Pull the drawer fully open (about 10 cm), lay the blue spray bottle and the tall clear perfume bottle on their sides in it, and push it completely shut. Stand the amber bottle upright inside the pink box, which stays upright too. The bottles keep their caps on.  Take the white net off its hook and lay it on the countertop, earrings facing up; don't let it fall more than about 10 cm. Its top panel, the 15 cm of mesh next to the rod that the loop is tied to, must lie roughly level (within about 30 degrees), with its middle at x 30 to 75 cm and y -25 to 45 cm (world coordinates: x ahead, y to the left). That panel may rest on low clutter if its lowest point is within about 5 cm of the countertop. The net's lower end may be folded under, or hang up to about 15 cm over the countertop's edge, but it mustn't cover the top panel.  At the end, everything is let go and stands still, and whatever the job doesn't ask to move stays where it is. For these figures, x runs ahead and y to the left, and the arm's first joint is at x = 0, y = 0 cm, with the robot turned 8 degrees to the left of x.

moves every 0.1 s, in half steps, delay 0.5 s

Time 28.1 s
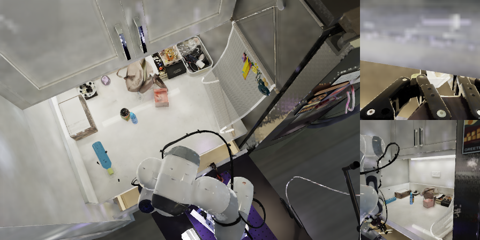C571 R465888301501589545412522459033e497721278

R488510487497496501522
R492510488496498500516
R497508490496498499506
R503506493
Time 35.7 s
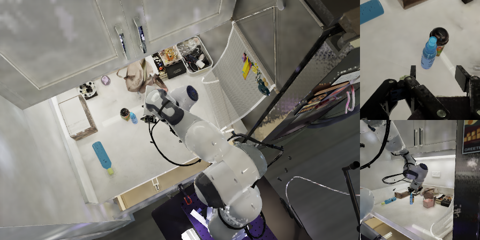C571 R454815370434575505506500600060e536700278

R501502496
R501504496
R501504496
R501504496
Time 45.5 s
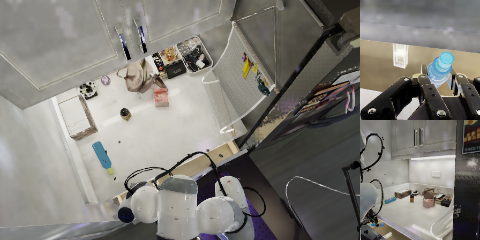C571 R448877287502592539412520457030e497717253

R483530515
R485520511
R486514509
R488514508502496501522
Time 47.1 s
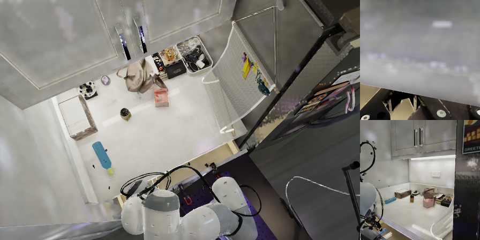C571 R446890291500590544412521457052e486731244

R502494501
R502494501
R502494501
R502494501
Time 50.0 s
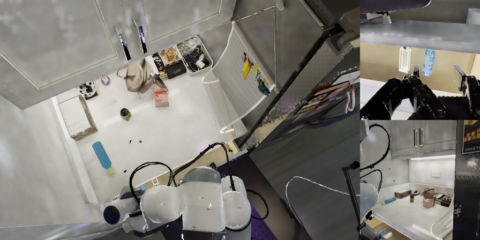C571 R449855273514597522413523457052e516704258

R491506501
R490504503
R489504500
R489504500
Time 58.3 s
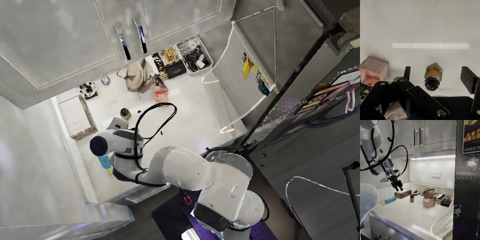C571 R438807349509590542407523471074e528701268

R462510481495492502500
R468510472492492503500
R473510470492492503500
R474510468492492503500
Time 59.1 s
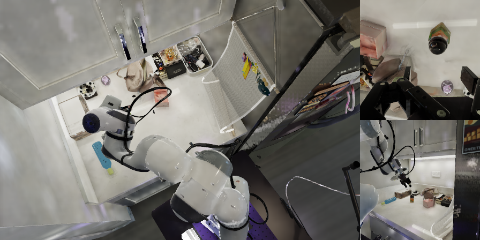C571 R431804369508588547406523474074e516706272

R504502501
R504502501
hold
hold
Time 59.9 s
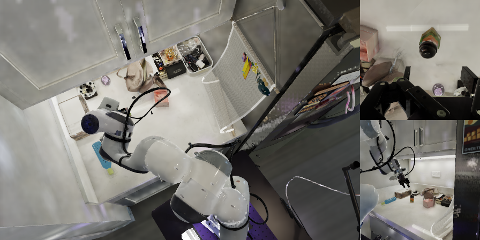C571 R428805366506589544407521470074e515706272

R506514507497506507500
R507526516495510513500
R514550531491520524500
R517570543488526532500
R514582546489524528500
R509586544492520520500
R499586536496512511500
R490584531498506506500
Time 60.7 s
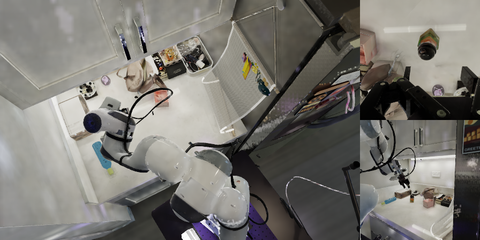C571 R428808367502591542405515472074e515706273

R485574526
R485564526
R484544524
R485528522
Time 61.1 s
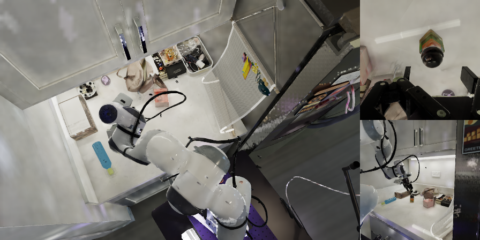C571 R431819373495593538402502482074e513709277

R485514516
R485504511
R486498508
R489496506
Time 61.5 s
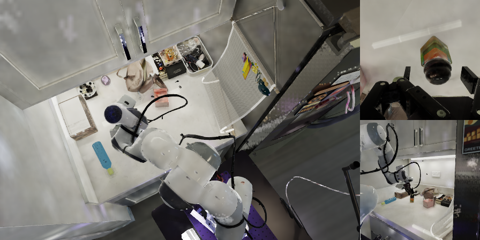C571 R431831377494593537401500484074e507713281

R489496506
R491498507
R492500505
R496502505
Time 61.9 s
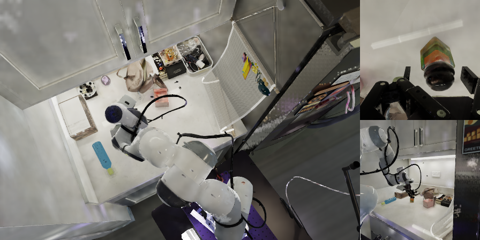C571 R430833378494593537401500484074e505715282

hold
hold
hold
R503498497
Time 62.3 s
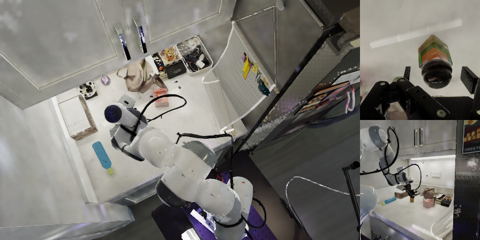C571 R429833378493593537401499484074e505715282

R503498497
R503498497
R503498497
R501498496
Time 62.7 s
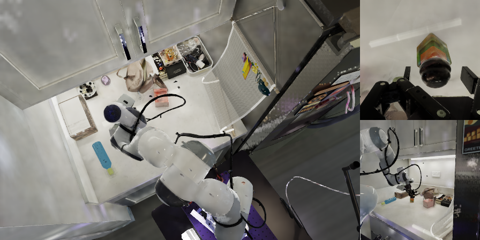C571 R429833379493592537401500484074e504716283

R501498496
R501498496500500500460
R501498496500500500460
R501498498500500500460
R501498498500500500460
R503500497500500500460
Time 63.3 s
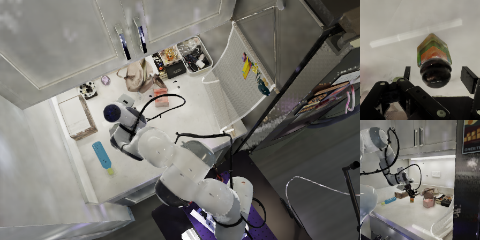C571 R429833379494593537401500484074e504716283

R504502495500500500460
R504502495500500500460
R504502495500500500460
R504502495
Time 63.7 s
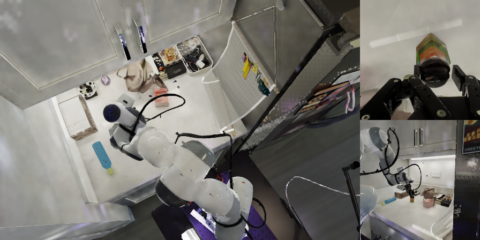C571 R429833379494593537401500484045e504716283

R504502495
R504502495
R504502495
R503482497
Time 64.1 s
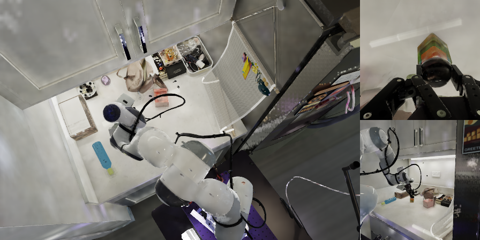C571 R429833379494593537401500484045e504716283

R503462497
R503418499
R499374502
R503350508
R508340512503496499490
R533376526503488499490
R556416539503482499490
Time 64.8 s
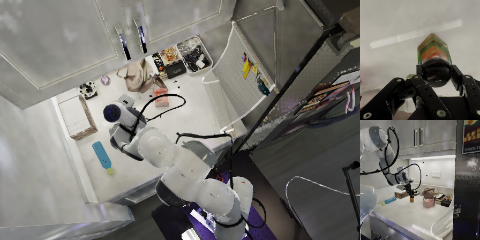C571 R429831378494593536401500484045e506714282

R584458554503474499490
R605486562503470499490
R612496565504466501490
R609494566504464506490
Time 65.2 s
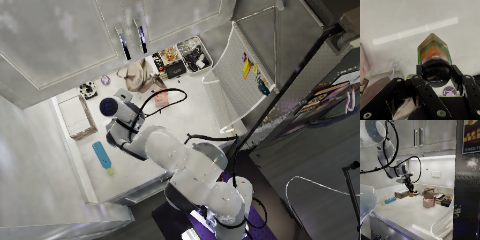C571 R430814377493593536401499483045e513709279

R605490562503462508490
R603486562505462508490
R598484562506462507490
R597484564508464507490
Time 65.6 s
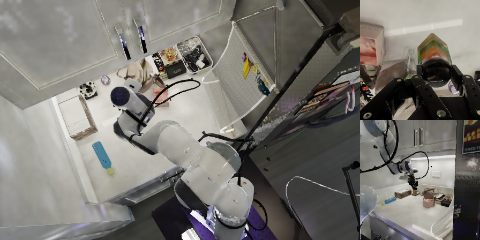C571 R445809385491594534405502470045e522705280

R577484556508470507490
R558482549509476506490
R529482535509486506490
R506480524509492506490
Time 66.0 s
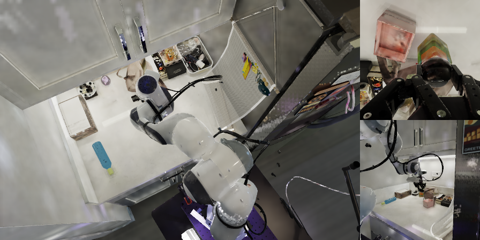C571 R463811393485594530412501453045e529703282

R493480519507496505490
R491480518507498505490
R495480519507500503490
R498480521507500503490
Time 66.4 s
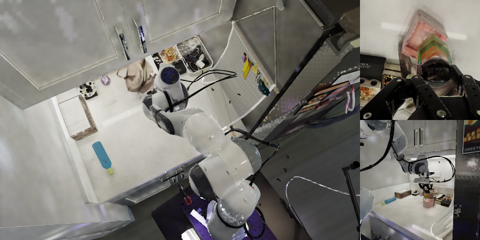C571 R475811399480594527419500442045e533703283

R498482521507500503490
R498488516
R497494512
R497498507
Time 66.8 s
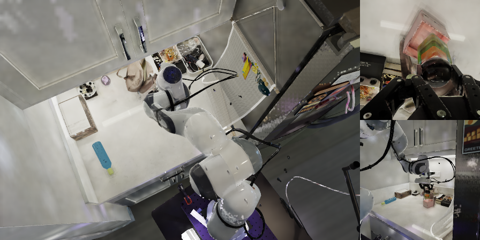C571 R475811398479594527420499440045e533703283

R496500505
R497500503
R497502503
R499502502
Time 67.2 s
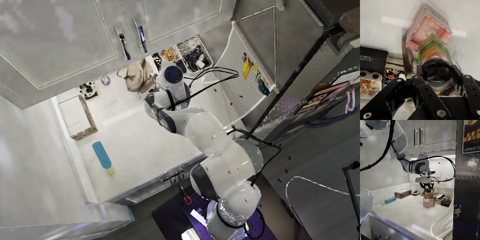C571 R475809401478593530420500440045e534702283

R499504502
R499504502
R499504502
R499504502
R499504502
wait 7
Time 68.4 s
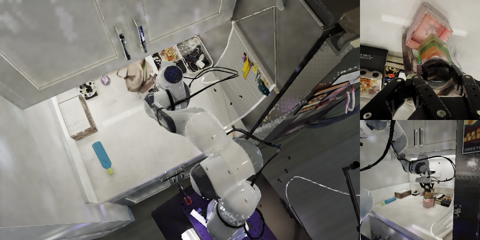C571 R475809401478593530420500440045e534703284

R502510501
R502520501
R504540501
R503556503
R504568501
R504572500
R505562498
R506552496
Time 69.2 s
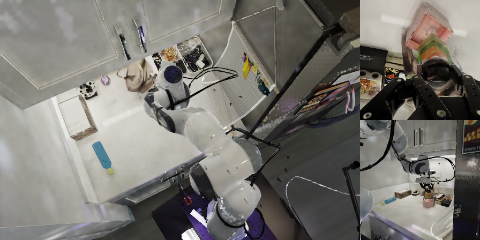C571 R474810401478593530420500440045e532703285

R504534495
R505522493
R505510493
R505504493
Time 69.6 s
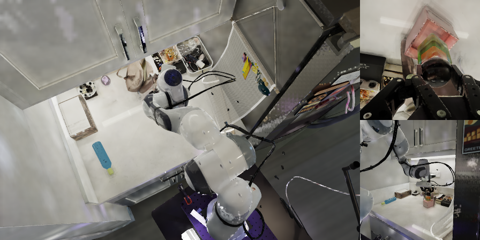C571 R474820402478593530420500440045e529706288

R505500493
R505500493
R505500493502500501528
R506500491502500501528
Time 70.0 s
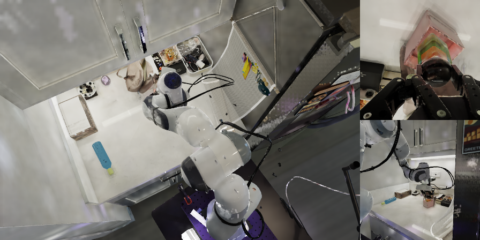C571 R474825402478593530420500440045e527707290

R506500491500500500528
R506500491500498500521
R504500491500498500511
R503498493
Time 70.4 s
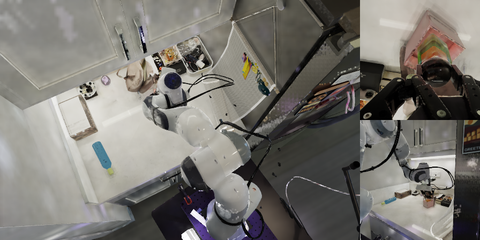C571 R474825402478593530420500440045e527708291

R503496493
R502496494
R501496496
hold
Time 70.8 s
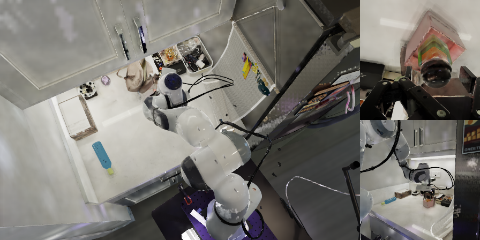C571 R475825402478593530420501440072e527707291

hold
hold
hold
hold
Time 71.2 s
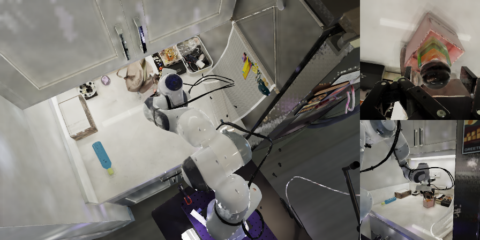C571 R475825401478593530420501440072e528707290

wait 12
R501490498
R503480497
R508454490
R514428482
R531410465
R549404446
R580410417
R604418393496504500500
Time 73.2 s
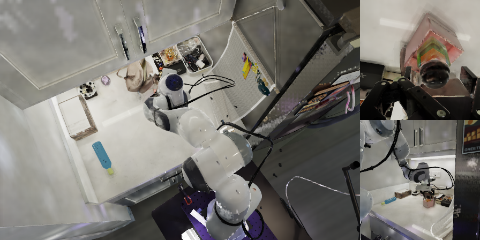C571 R475824401477592531420501440072e529706289

R622424374493504502500
R631426362495502502500
R632420365497506503500
R631414369499508504500
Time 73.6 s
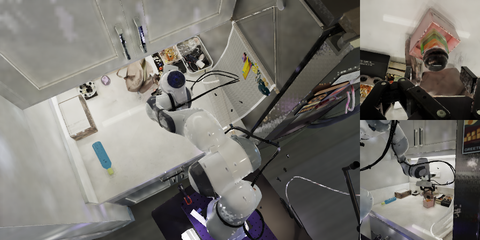C571 R478813400478592532421502439072e535703284

R611390397505524508462
R594368425512538513462
R576348454519554518464
R568338475521562519474
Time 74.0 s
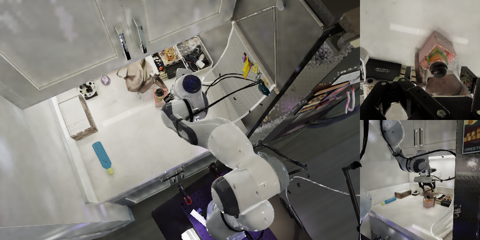C571 R494803388478593531420502440072e551697269

R565334489523568518485
R566334496523570518495
R566334502523572518500
R568330507523574518500
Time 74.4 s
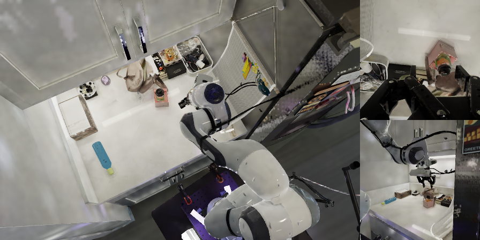C571 R512783377478589539412500452049e567699245

R568330512521574517500
R570328514521576519500
R569328516521576519500
R568328518522576519500
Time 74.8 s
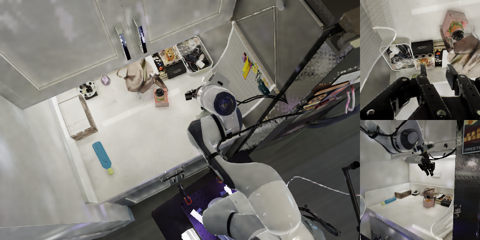C571 R519761376483582555403495478034e568703229

R567326520522576519500
R567326522522576519500
R569324522522576519500
R566324528522576519500
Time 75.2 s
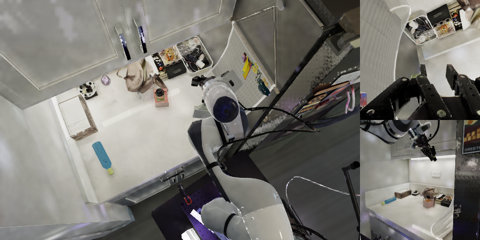C571 R529733378499572570403483516034e559706220

R567324533524576522500
R568324535524576522500
R565330536524572522500
R563334536522568521500
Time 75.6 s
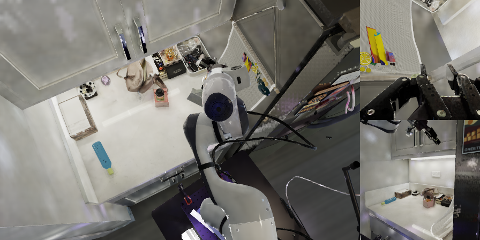C571 R537707379518563576416470545034e548705220

R554366532518556520500
R545394528515544517500
R532432523510528513500
R523458518505518508500
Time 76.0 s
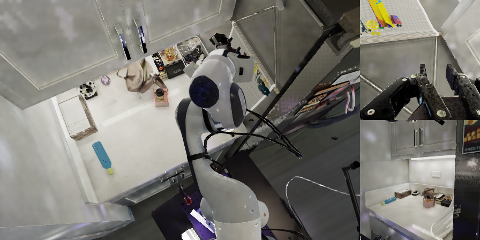C571 R546683381540556573439456566034e538703228

R518476509503512508500
R514484503502510505500
R513488501502510505500
R513490501501510503500
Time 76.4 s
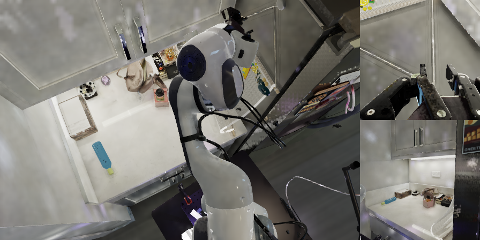C571 R551667384551553567457447574034e535699240

R512492503501508503500
R509494504
R505498504
hold
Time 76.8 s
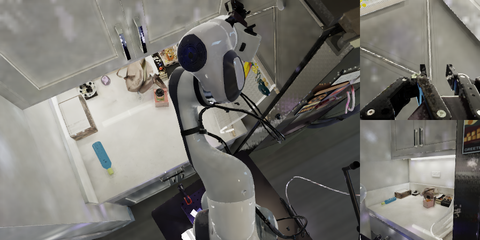C571 R552665385552554567460446574034e536699244

hold
hold
R500500496
hold
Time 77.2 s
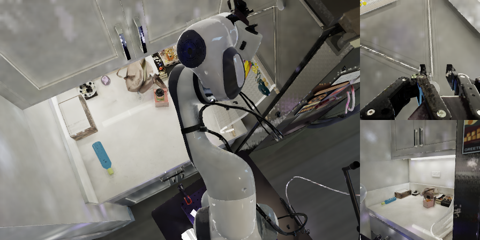C571 R553664385553554565463445575034e536698245

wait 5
R511510511
R520520525
R536536551
R548550575
R553554589
R554556592
R545548578504496500490
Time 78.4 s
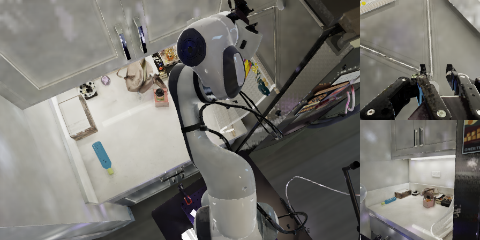C571 R553664385554554565464445576034e537698247

R534540562504496500490
R521526545504496500492
R512518535504496500500
R504508523506496500500
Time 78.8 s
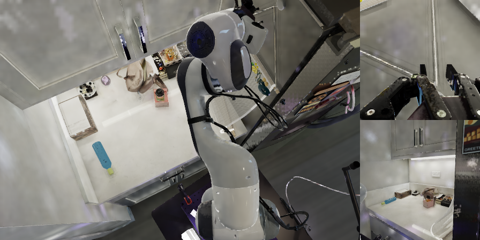C571 R561672394555555563465447577034e538697250

R501504520506496500500
R499502514506496500500
R499502514504496500500
R499504514504496500476
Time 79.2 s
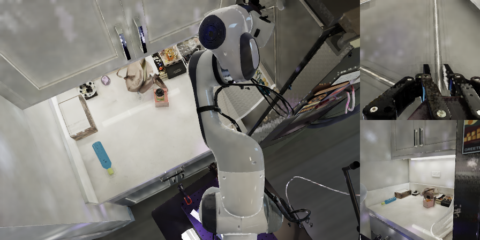C571 R566677401554556563465448577024e540697253

R499504514504496500476
R497504512504496500479
R499504508503498499489
R499506502
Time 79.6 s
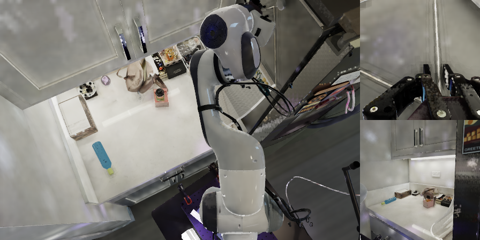C571 R567677401554556563465447577024e540697254

R497506501
R497506501
R497506501
R497506501
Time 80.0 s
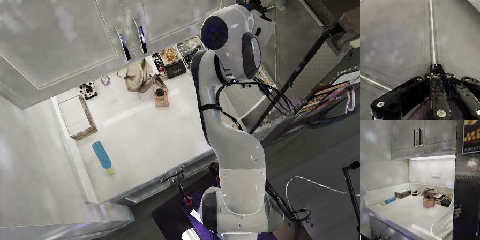C571 R567677403554554565463446575003e541697254

R497506501
R497506501
R498498499496500500497
R499492497494500500497
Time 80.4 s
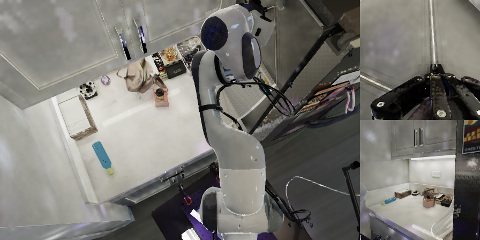C571 R567677403554553565463446575003e541697254

R498480493489500496497
R499466491483500493497
R499462491481500493497
R499458491483500493497
R497458492490498494497
R497462490494498493497
R489466474497498490497
